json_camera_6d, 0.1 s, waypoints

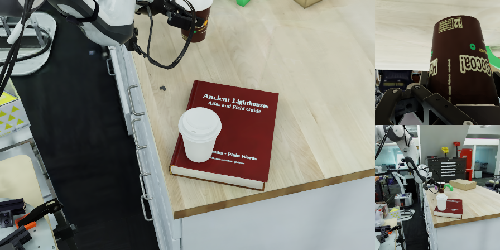R 18 -271 1196, 78 10 61, -37 -72 59, 83. Camera 871, 0 -63 -78
{"arm": {"position": [0.018, -0.271, 1.196], "rotation": [-0.501, 0.684, 0.530, -0.367, -0.723, 0.586], "gripper": 0.083}}

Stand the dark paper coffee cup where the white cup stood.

{"arm": {"position": [0.018, -0.275, 1.202], "rotation": [-0.500, 0.694, 0.518, -0.388, -0.714, 0.583], "gripper": 0.082}}
